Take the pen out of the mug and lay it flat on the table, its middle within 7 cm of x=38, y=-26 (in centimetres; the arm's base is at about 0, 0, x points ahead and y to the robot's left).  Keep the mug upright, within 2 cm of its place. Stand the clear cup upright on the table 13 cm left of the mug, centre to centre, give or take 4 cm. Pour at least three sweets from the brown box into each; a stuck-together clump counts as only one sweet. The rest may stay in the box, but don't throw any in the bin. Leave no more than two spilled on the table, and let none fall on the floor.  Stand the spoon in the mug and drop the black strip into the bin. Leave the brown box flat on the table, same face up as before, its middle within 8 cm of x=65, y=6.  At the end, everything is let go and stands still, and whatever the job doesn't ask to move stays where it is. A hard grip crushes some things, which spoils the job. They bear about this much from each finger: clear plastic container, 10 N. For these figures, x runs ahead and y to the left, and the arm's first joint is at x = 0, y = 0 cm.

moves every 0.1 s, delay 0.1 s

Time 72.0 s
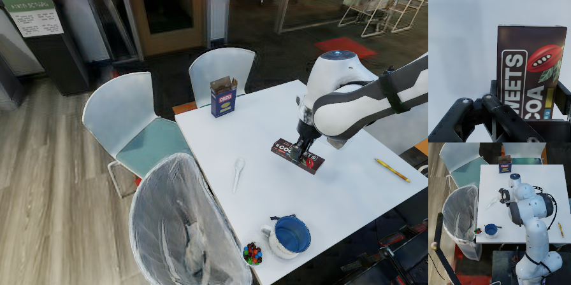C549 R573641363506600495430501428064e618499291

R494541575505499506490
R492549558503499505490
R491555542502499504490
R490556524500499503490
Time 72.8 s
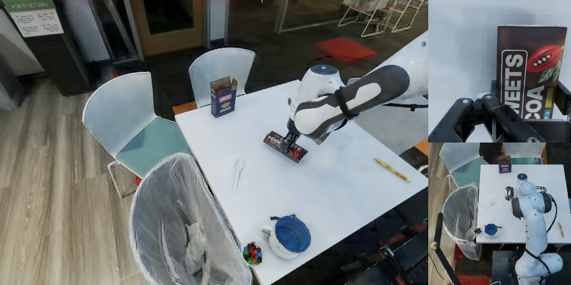C549 R573660383502600501431502428064e614516306

R494516505
R495512505
R495511504
R495511503
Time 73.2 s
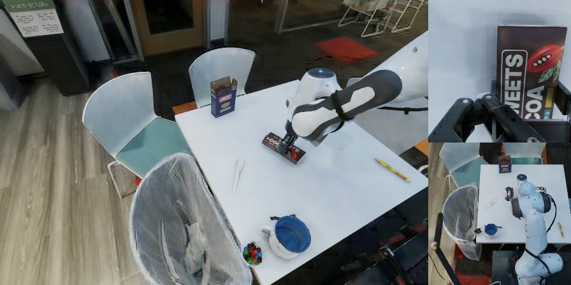C549 R573662384501600502431502428064e613519307

R496512502
R497511501
R498509501
R499505501
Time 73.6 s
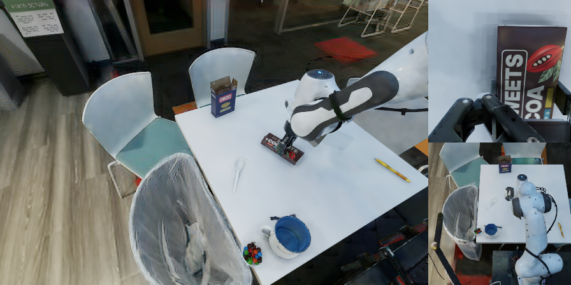C549 R572664385500600501431500428064e614520308

hold
hold
R500499498
R501499497
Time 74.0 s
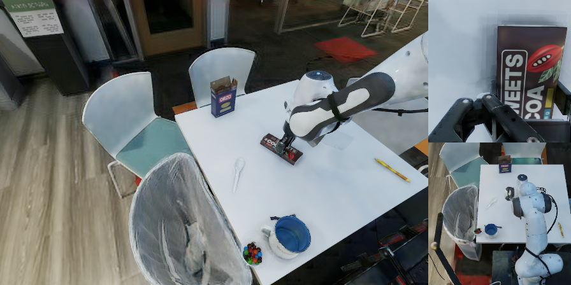C549 R571665385500600500431500427064e614521309

R501499497
R501499498
R501499498
R501498498
R501499498
R501499498
R501499498
R501498499
R501498499
R501498499
R501498499
hold
R501498499500500500525
R501498500500500500525
R501498500500500500525
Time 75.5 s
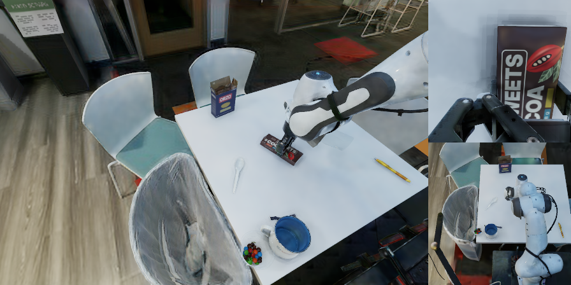C549 R571665385500600499431500427067e614521309

R501498500500500500518
R501493500501500500509
R501489500
R501477496
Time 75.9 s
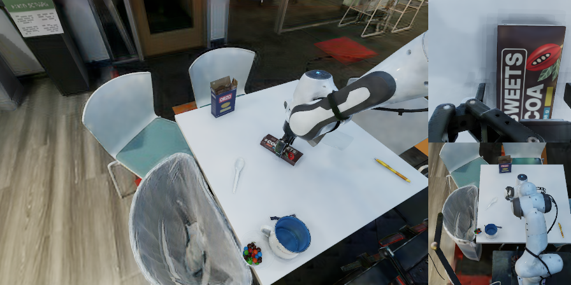C549 R571664385500600500431500427088e614520308

R502467492500498501500
R503463477501493503500
R504463464502489505500
R504471443503482509500
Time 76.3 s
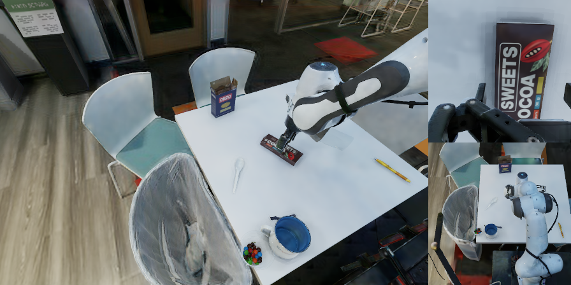C549 R571655382499600500435499424088e617513305

R504479428505477513500
R506484417506474515500
R510485412506472516500
R511484412507471516500
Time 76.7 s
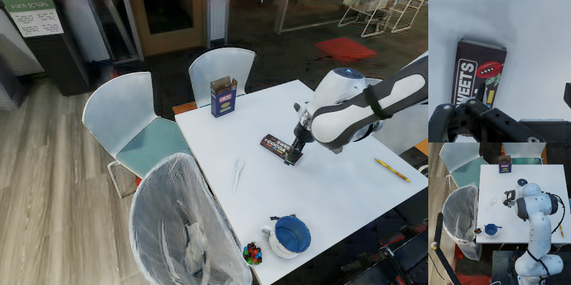C549 R569652364487599501452495413088e624503301

R511481415508471516500
R511481423508473515500
R510482431508475514500
R508484443508478513500
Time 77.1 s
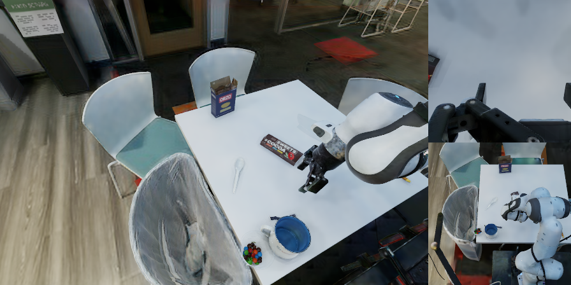C549 R571649335470596498483492402088e639496300

R504485452508481512500
R500487464507484511500
R495488472506487510500
R492490483505491509500
